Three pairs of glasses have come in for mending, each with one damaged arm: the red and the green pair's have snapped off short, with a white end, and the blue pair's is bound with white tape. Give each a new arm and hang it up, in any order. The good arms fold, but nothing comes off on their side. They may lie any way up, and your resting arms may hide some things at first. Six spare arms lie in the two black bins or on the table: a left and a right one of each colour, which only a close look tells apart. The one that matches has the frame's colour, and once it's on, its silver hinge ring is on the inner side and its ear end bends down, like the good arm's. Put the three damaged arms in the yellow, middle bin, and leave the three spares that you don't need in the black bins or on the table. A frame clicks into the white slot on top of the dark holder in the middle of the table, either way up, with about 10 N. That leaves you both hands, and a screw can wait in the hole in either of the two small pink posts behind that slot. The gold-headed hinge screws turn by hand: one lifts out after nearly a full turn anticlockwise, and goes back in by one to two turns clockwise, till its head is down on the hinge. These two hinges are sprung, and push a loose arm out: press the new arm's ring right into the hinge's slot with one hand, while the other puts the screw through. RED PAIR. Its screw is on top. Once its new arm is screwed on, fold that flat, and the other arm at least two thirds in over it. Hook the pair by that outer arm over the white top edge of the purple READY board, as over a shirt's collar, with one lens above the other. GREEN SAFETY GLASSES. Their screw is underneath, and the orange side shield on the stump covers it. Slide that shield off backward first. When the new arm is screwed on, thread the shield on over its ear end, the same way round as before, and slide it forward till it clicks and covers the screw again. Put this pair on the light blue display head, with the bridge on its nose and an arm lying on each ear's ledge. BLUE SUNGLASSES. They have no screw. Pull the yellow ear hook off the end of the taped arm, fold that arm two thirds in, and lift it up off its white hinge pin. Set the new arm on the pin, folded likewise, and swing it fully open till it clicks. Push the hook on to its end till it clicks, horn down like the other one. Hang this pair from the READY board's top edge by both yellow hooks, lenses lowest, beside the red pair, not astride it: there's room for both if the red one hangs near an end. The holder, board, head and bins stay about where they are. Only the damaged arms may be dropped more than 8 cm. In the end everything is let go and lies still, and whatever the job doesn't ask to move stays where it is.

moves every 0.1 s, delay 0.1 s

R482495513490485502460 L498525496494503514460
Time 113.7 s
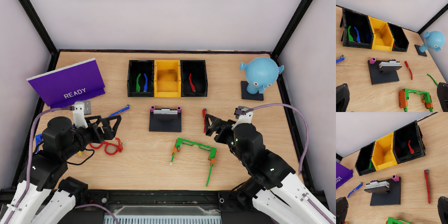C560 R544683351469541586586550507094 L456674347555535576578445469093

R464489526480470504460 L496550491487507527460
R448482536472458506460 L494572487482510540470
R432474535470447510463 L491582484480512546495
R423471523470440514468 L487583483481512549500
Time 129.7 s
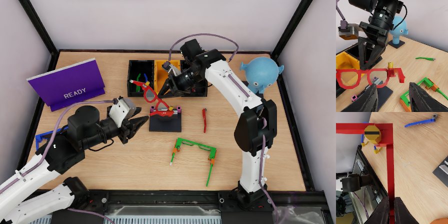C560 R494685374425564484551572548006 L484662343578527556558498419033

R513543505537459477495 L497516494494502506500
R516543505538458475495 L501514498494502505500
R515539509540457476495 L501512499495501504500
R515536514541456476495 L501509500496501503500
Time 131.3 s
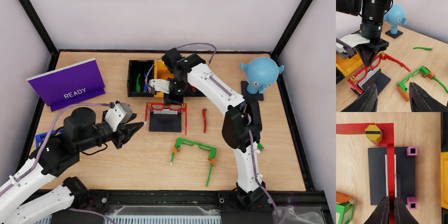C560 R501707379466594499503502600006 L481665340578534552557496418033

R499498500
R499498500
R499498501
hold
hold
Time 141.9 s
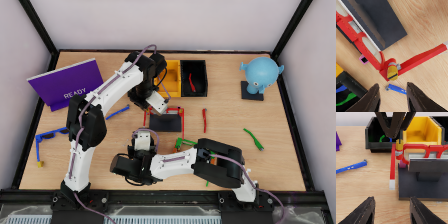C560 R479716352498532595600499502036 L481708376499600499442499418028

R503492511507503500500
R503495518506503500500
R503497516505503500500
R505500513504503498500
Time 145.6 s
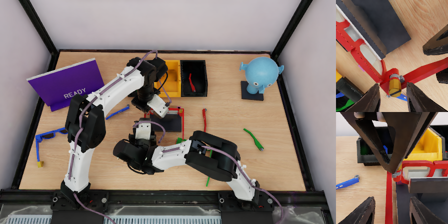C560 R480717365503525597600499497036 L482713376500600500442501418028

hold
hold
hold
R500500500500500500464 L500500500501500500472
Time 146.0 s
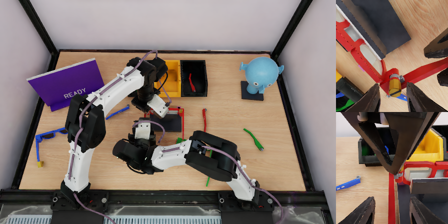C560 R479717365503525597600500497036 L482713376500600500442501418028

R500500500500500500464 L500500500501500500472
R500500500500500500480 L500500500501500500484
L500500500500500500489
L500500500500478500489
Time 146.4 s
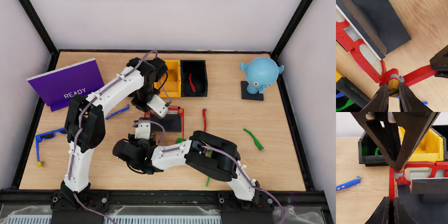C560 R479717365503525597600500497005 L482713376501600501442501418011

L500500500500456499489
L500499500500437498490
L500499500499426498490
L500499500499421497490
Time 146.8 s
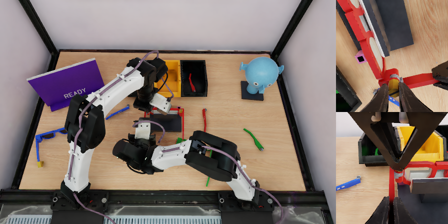C560 R479717365503525597600500497005 L483713376500600501475501403011

L500499501499418497490
L500499501499417497490
L500498501499416497490
L500499501500416497490
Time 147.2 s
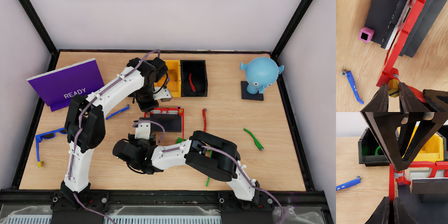C560 R479717365503525597600500497005 L483713376500600501547501412011

L500499501500416497490
L500499501500416497490
L500499501500415497490
L500499502500415497490
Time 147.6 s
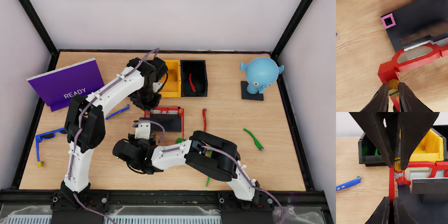C560 R479717365503525597600500497005 L483713376500600501595500469011

L500499502500415497490
L500499502500416497490
L499499502500416497490
L499499502499416497490
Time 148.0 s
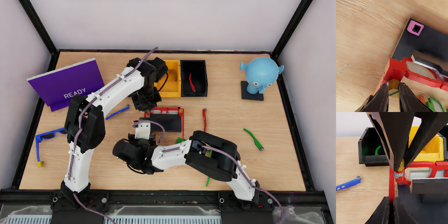C560 R479717365503525597600500497005 L483713376500600501589500545011

L499499502499415497490
L499499502499437498490
L499499502500459499490
L499499502500479500514
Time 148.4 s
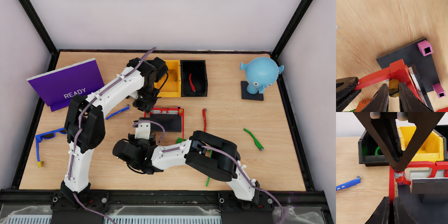C560 R479717365503525597600500497005 L482713376500600501540499592011

L499499502500489500510
L499499502500494500509
L499499502500497500500
L500499503
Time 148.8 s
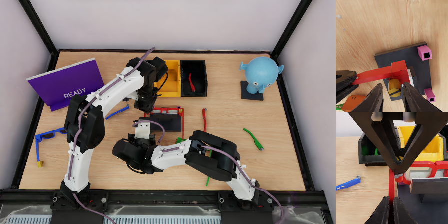C560 R479717365503525597600500497005 L482713376500600501527499596021

L500499503
L500499503501523501500
L500499502501545502500
L500500502501565502500
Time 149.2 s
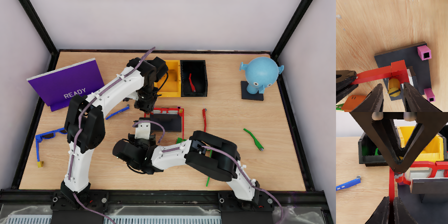C560 R479717365503525597600500497005 L483713376500600501532499595021

L500500502501576503500
L500500502501582503500
L500500502501585503500
L500500502501587503500
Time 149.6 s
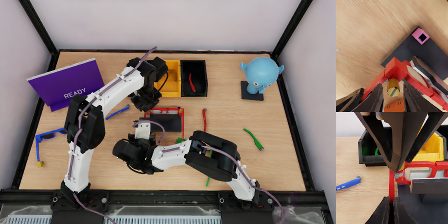C560 R479717365503525597600500497005 L483713376500600502582499557021

L500500502501588503500
L500500501501588503500
L500500501501588503500
L500500502501588503500
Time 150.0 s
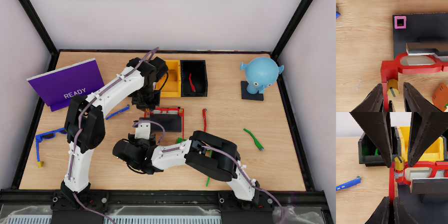C560 R479717365503525597600500497005 L483713376500600502599500484021

L500500501501588503500
L500500502501588503500
L501500501501588503500
L501500502501588503500
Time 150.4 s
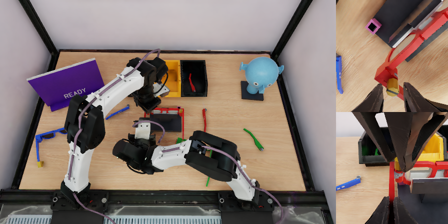C560 R479717365503525597600500497005 L483713375500600501559501420021

L501500501501588503500
L500500502501588503500
L500500502501588503500
L500500502501566502500
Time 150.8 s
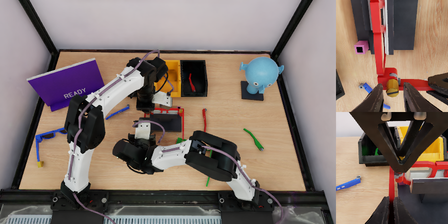C560 R479717365503525597600500497005 L483713375500600501486501401021

L501500502501544501500
L501500502501525500500
L501500502500514500500
L501500502500509500478
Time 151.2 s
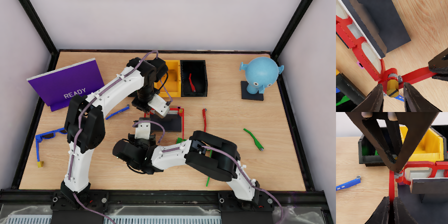C560 R479717365503525597600500497005 L483713375500600501448501415021

L501500502500507500478
L501501502500505500489
L501501502500503500490
L501501502500501500490
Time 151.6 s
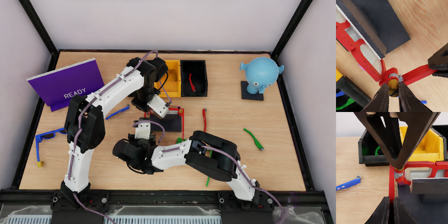C560 R479717365503525597600500497006 L483712375500600501442501419011

L502501501
hold
hold
L500501501500476499490
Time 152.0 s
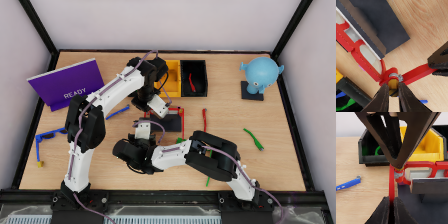C560 R479717365503525597600500497006 L483712375500600501441501419011

L500501501500454498490
L500501501500434498490
L500501500500424497490
L501500500500418497490
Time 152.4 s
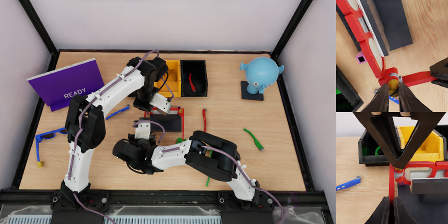C560 R479717365503525597600500497006 L483712375500600501472501404011

L500500500499416497490
L500500500499414497490
L500500500499414497490
L500500500499413497490
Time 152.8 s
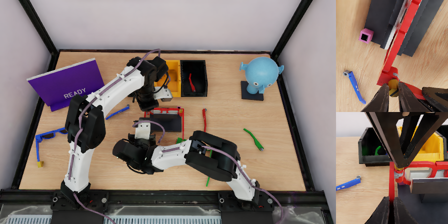C560 R479717365503525597600500497006 L483712376500600501553501415011

L501500500499413497490
L500501499499413497490
L501501499499413497490
L500501499499413497490
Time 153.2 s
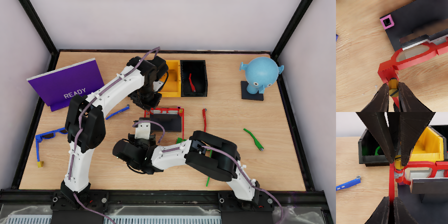C560 R479717365503525597600500497006 L483712376500600501594501467011

L500501499499413497490
L500501499499412497490
L501501499499412497490
L501501499499413497490
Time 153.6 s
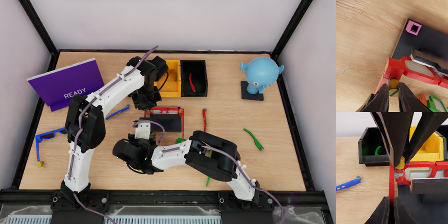C560 R479717365503525597600500497006 L483712376499600501591500542011

L501501499499413497490
L500502500499435497490
L500502500500457498490
L501497500500476499490
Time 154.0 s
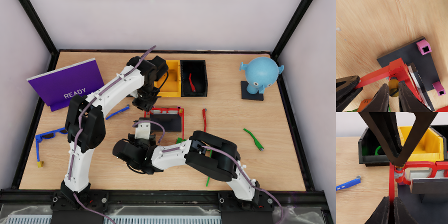C560 R479717365503525597600500497006 L482712376499600501542499591011

L501493499500487499490
L501493499500492499490
L500496500500494499490
L501499500500496500490
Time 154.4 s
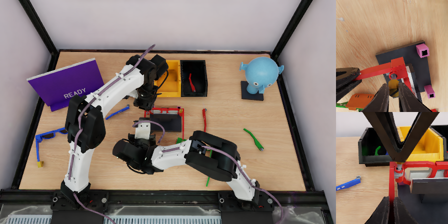C560 R479717365503525597600500497006 L482710376500600501531499595011

L500501499499496500490
L501501499500497500490
L500502499499497500490
L501503499
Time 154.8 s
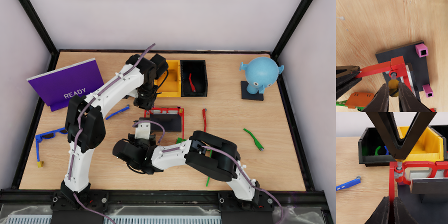C560 R479717365503525597600500497006 L482709376500600502529499596011

L500503500
L500503499
L500503499
L501503499
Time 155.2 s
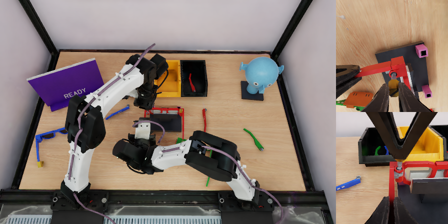C560 R479717365503525597600500497006 L482709376500600502527499596011

L501502499
L500502500
hold
hold
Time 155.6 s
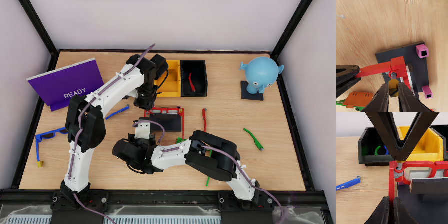C560 R479717365503525597600500497006 L482710376500600501527499596011

hold
L500490499
R501501500 L500479499
L500480499
L499482499
L497491496
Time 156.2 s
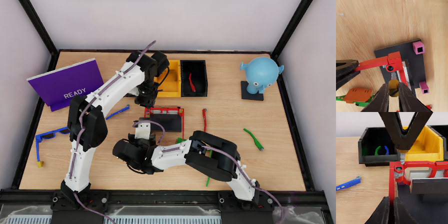C560 R479717365503525597600500497006 L484706377501600502527498596011

L495496494
L495496495
L495495495
R500501496 L497496502501515501490
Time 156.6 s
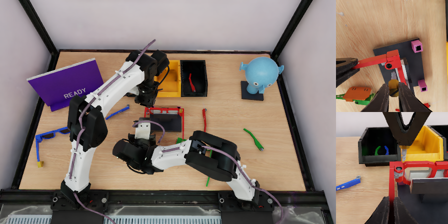C560 R479717365503525597600500497006 L483706377501600502527498596011

R500501491 L500496508502531501490
R501500483499500499496 L503496516503544501490
R504499477 L505497520504552502490
R520487478494495497496 L503503521503555503490
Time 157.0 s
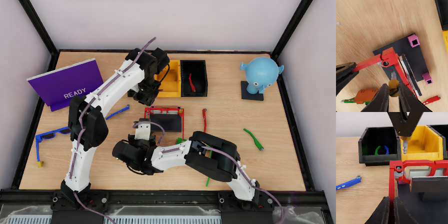C560 R479717364503525597600500497006 L485703379502600503549496587011

R534474483489489496496 L500506520502557504490
R548460489485485497496 L499504521502558504490
R549450493483483498496 L500502522503559504490
R548454496482482497496 L501502521503559504490
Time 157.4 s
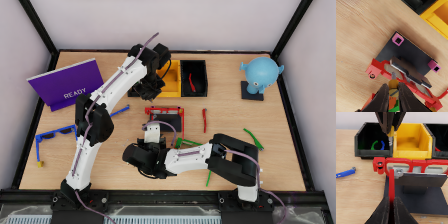C560 R489709358496532594600498505006 L487704385503600505585495552011

R549466494481479492496 L501503520503559504490
R533489491484483490496 L499503514502544503490
R517505490488487490496 L497504508501529502490
R503518490491490490496 L497524503498515503490
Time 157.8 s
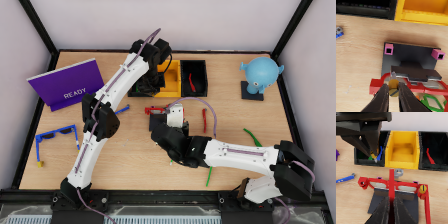C560 R503693359484542589599503517006 L488704390503600506600496507011

R499522491493493491496 L499544503496508503490
R500516493495495494496 L500555504496505503490
R501513495496497496496 L502551508499503501490
R501510496497498497496 L505532511502503498490
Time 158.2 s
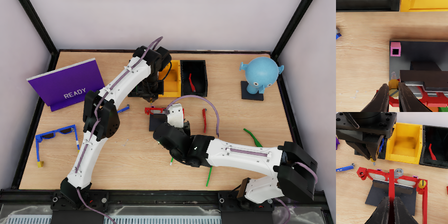C560 R504696358482548586598498522006 L486716388498600498600502499011

R500506498 L505518511503502497490
R500502499 L504509510503502498490
L502508507
L500508505
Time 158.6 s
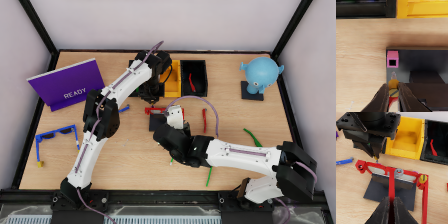C560 R504698357481551584597496524006 L487720390500600500600500498011

L500508504
L500507503
L499507502
L498505501
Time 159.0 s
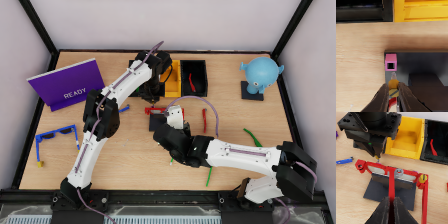C560 R504698357481551584597496524006 L488721391500600501600500497011

L498503500
hold
hold
hold
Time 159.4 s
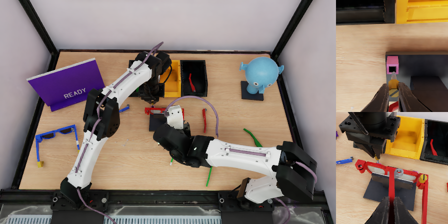C560 R504698357481551584597496524006 L487722391500600501600500497011

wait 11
L500501499
L499503498
L499505498
L500504500
L502501503502500498490
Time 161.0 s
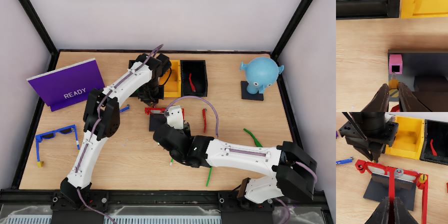C560 R504698357482551584597496524006 L486724389498600498600502497011

L503503503502500498490
L503507503
L502510504
L502510504
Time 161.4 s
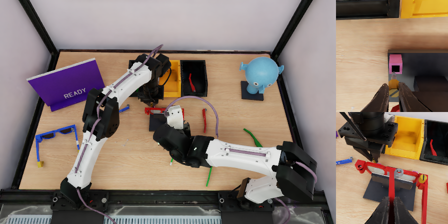C560 R504698357482551584597496524006 L486724389499600499600501497011

L502513504
L502516504
L502519504
L503519504
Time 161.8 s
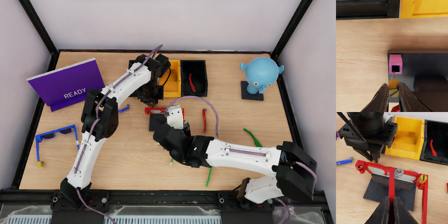C560 R504698357482550584597496524006 L486724389500600500600500497011

L502519504
L502519504
L503519504
L503519504
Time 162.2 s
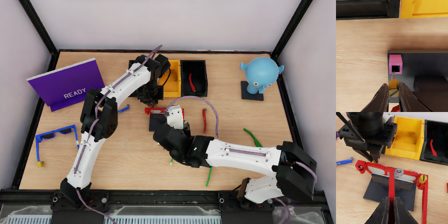C560 R504698357482550584597496524006 L486724389500600501600500497011

L502519504
L503519504
L503519504
L503519504
L502514504
L502510503
L501506503
L501502502
L501502502
L501502502
L501502502
L501502502
L501502503
L501502503
L501502502
L501502502
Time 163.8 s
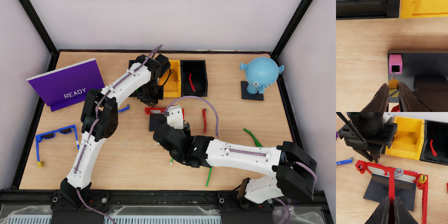C560 R504698357482550584597496524006 L486724389500600500600500497011

L501502502
L501502502
L501502502
L501502502
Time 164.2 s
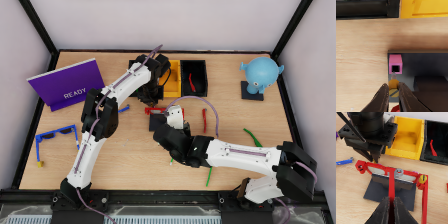C560 R504698357481550584597496524006 L486724389500600500600500497011

L501502502
L501502501
L500501501
L499497498
L498494498
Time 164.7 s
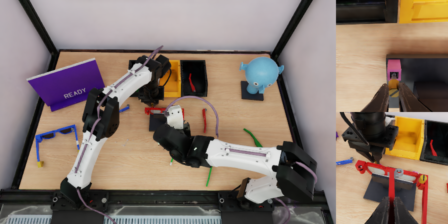C560 R504698357481550584597496524006 L486726390500600500600500497011

L498493498
L498493498
L498493498
L499493498
L499494498
L499494499
L499494499
L499494499
L499495499
L500498499
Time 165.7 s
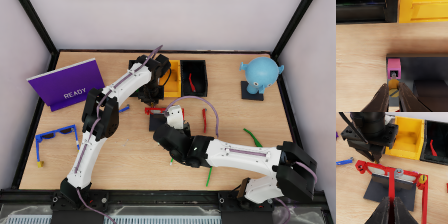C560 R504698357481550584597496524006 L486725390500600501600500497011

hold
L500505499
L500506499
L500507500
